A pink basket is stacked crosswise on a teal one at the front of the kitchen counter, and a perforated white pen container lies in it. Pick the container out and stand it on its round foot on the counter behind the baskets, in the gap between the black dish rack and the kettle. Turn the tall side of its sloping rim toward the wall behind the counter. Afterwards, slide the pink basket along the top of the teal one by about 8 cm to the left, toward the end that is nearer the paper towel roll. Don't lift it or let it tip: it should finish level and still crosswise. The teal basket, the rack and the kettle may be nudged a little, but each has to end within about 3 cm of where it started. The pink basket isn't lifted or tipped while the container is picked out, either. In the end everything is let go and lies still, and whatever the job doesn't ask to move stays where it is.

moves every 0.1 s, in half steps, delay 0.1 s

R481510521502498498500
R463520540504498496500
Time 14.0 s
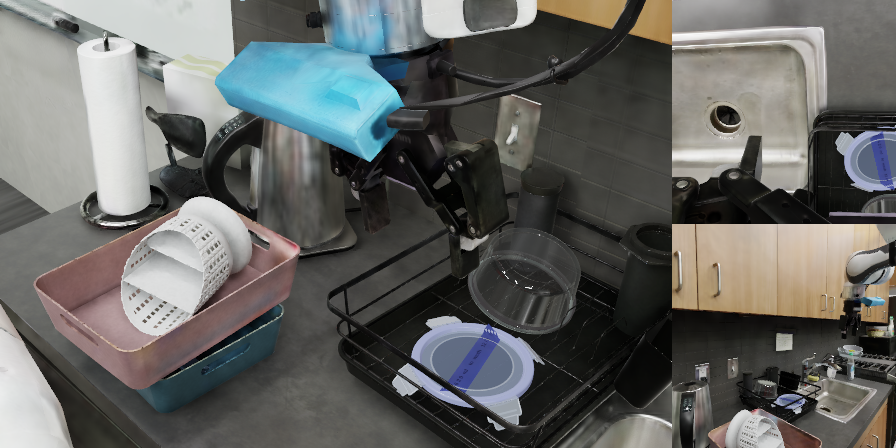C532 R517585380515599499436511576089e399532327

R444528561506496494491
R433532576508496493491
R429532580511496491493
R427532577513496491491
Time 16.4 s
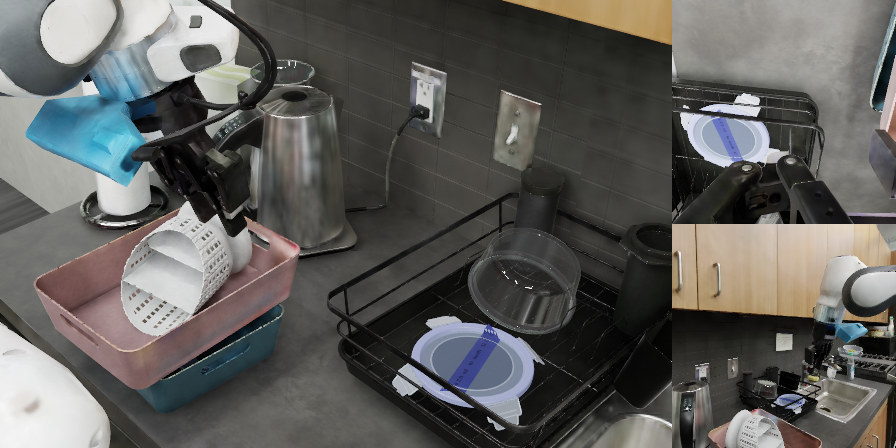C532 R472609429529595515429511569044e395543314

R444534557510498495500
R436542566512496497500
R449534551510498499500
R447538551510498499500
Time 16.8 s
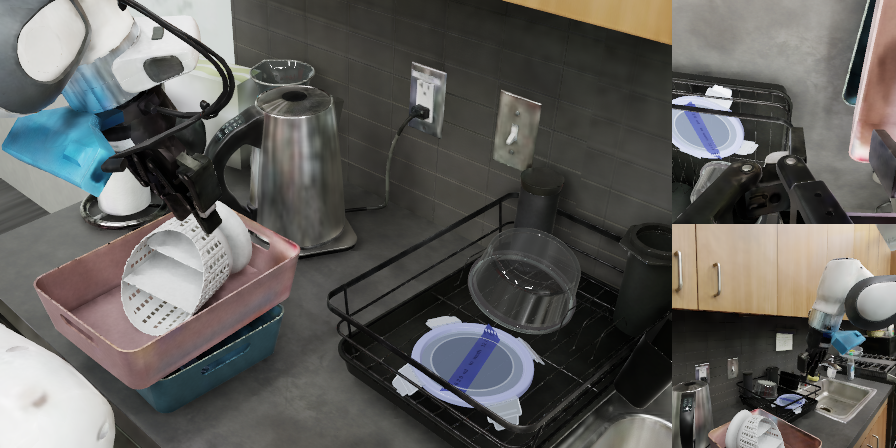C532 R465613436532593519428511568044e396542314

R442540554512498497500
R432546562512496495500
R445538547510496497500
R443540544510496499500
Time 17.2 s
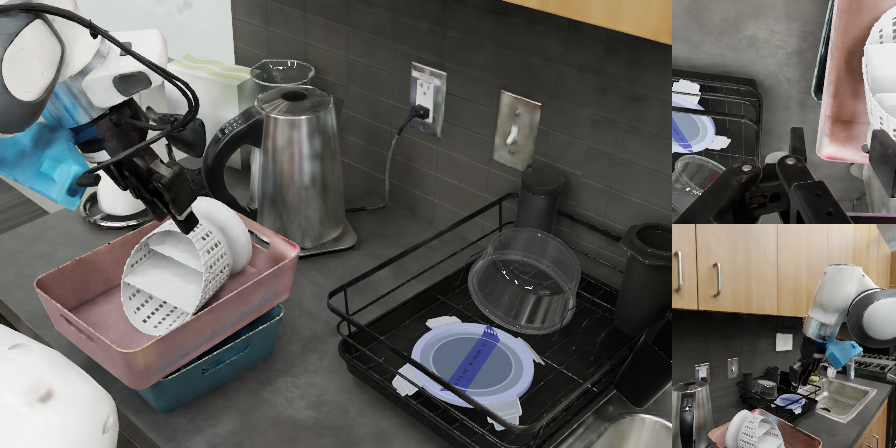C532 R458618443535591523427510567044e398539316

R441542546514496499500
R432550554516496497500
R445542541512496499500
R441546538512496497500
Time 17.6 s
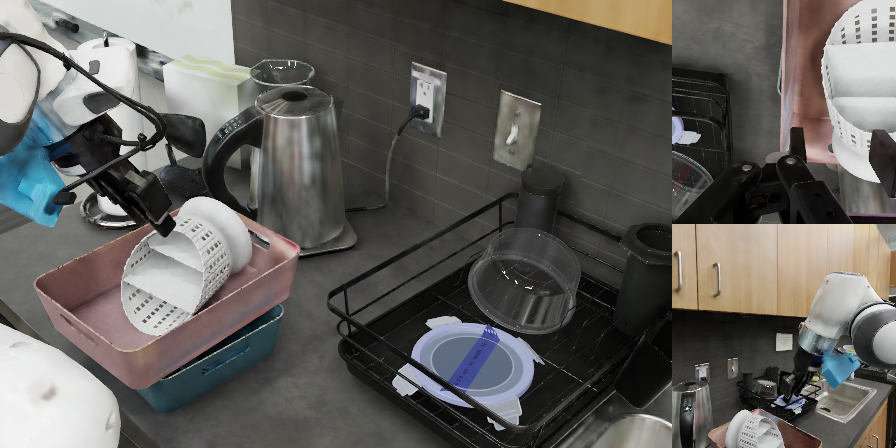C532 R450623450537588529425509566044e399536319

R441548538514496497500e490486533
R437550540516496497500
R450544531514498497500
R462538526512498499500
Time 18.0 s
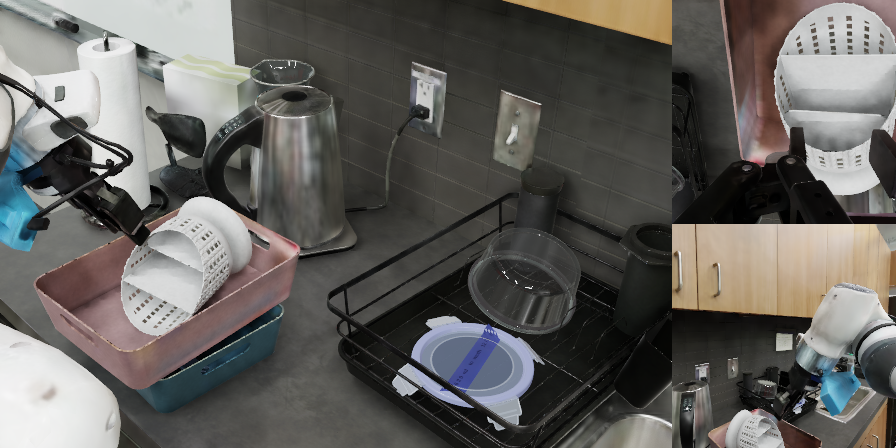C532 R440630456538585536423507564044e398534324

R473532522512500499500
R477530521512500499500
R479526519510500499500
R483522515508500499500
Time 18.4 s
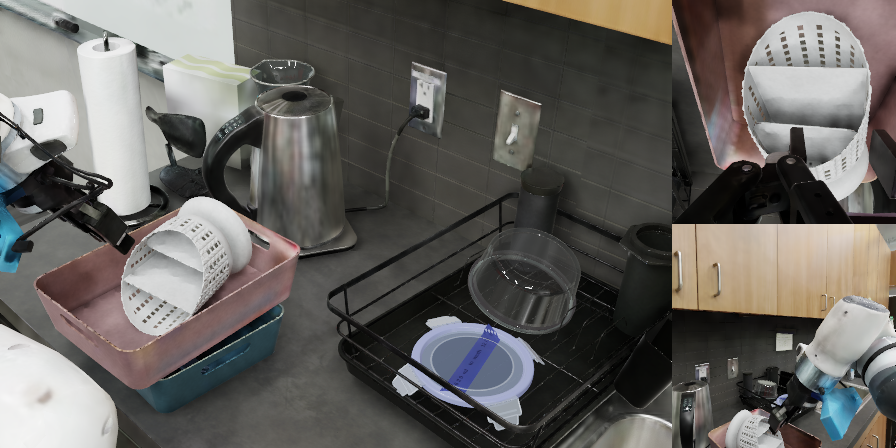C532 R436634458539583540423506563044e396533327

R487518513508500501500
R489514511508500501500
R489514511508500501500
R489514509508500501500
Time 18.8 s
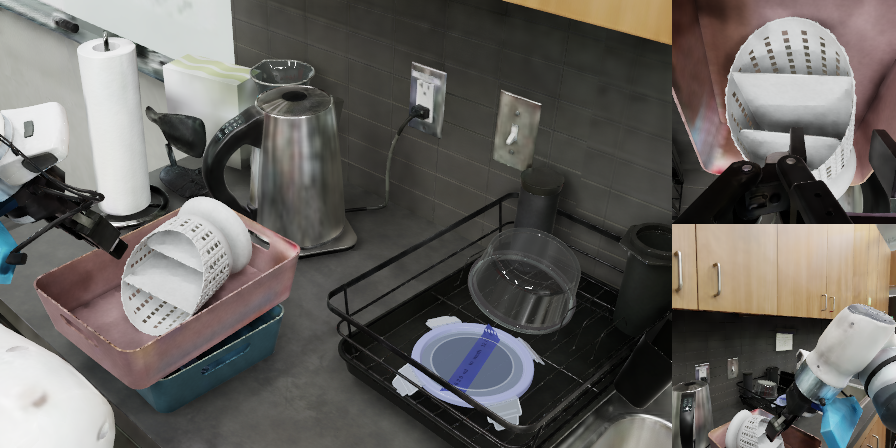C532 R434636459539582543422505562044e395533329

R489514509508502501500
R496510506e481510509
R498506504
R502502504
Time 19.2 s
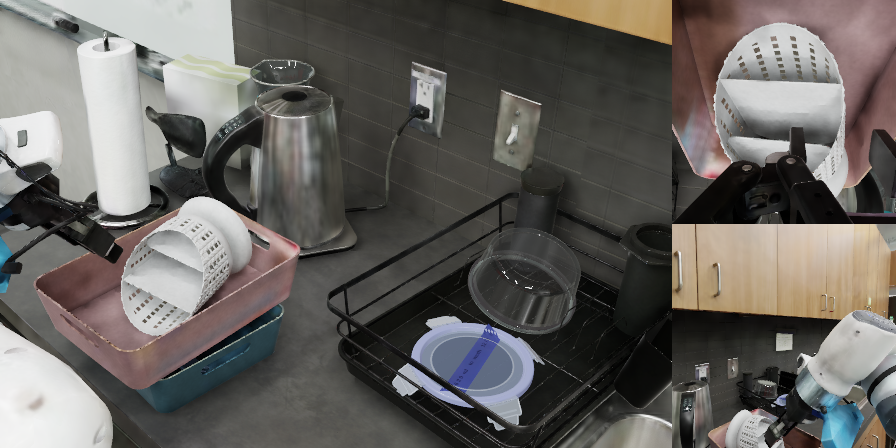C532 R432638460539581544422503563044e393533331

R504498506
R506496506
R506496506
R506496504
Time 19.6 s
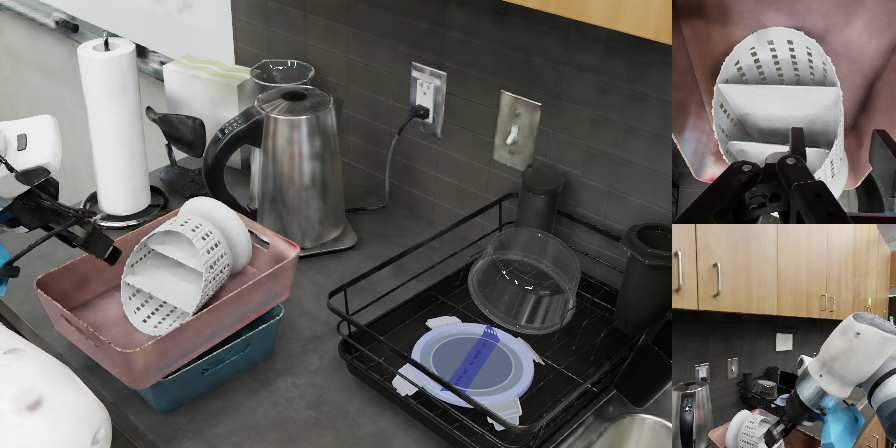C532 R432639460539581545423502563044e393534331

R504496502
R504496500
R502496500
hold
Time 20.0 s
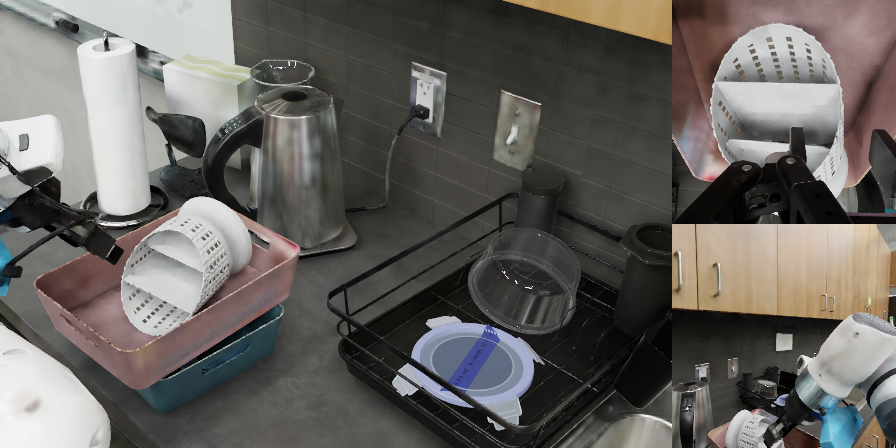C532 R432639461539580545422502563044e392534331

hold
hold
hold
hold
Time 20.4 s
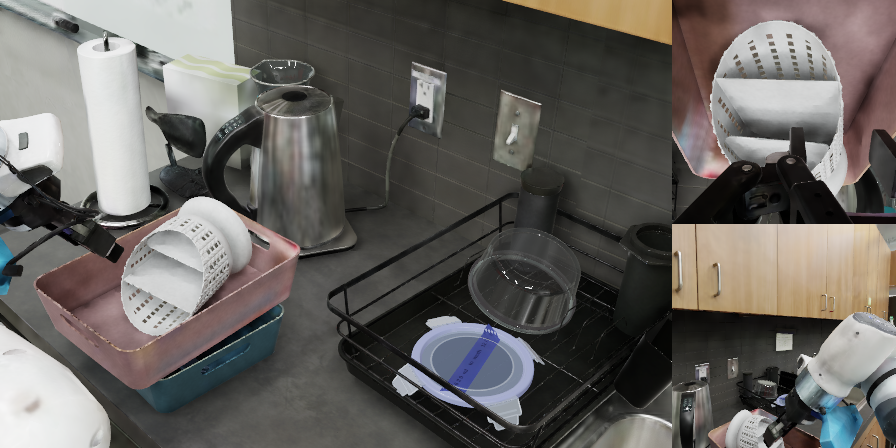C532 R432638461539580546422502563044e392534331

hold
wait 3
R505518516508494499500
R510534535516490499500
R517550547524486500500
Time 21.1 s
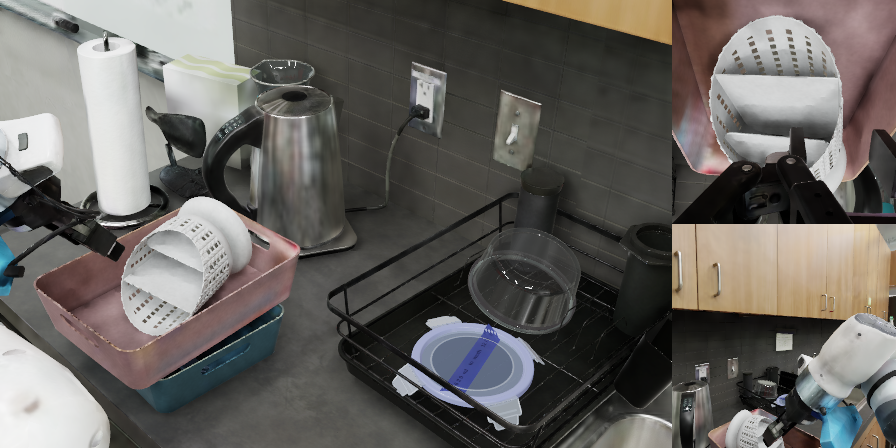C532 R433638463540577550421502561044e390535336

R519562551526486504500
R513566549522488507500
R505564548517490509500
R495552544511494513500
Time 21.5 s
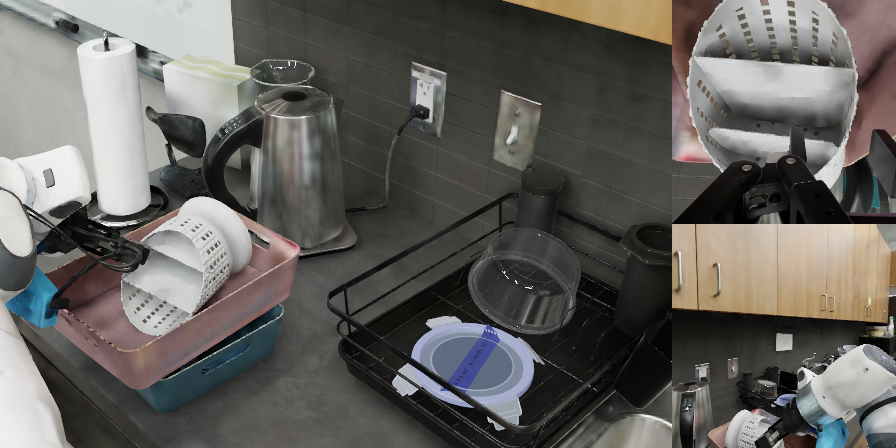C532 R439646469540568562416499555044e384535353

R487542541507496512500
R478524537505496512500
R470514528505496512500
R469506522505498512494
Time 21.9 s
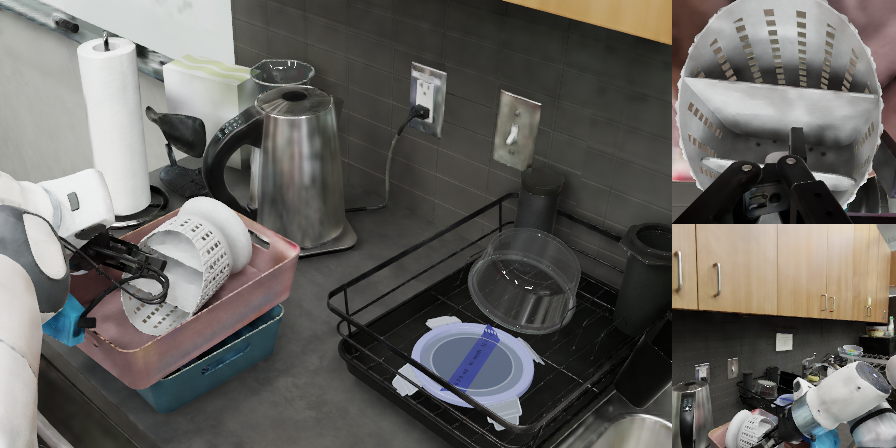C532 R442651472539567563416498554044e381537367

R469504518503498512494
R471502516503498512492
R473502518503498512500
R479502515503500510462
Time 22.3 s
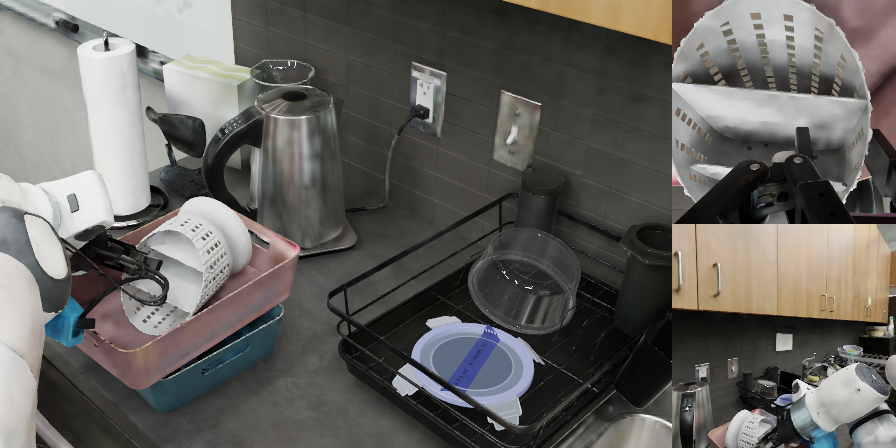C532 R440651473537567564415496553036e381537368

R487502511501500508465
R492502505500500506468
R496502502500500504477
R498502498500500502487
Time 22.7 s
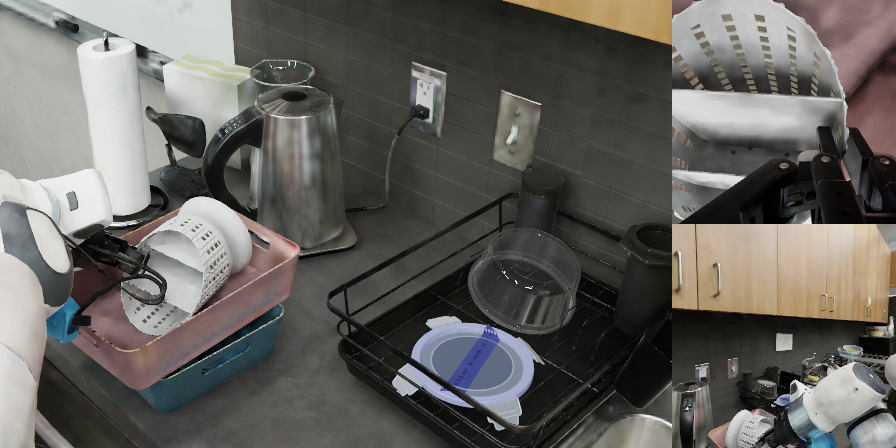C532 R438651474535568565416492553009e382537369

R500500498500500500495
R502490498500500498495
R504482498498498496495
R514456499495496492495
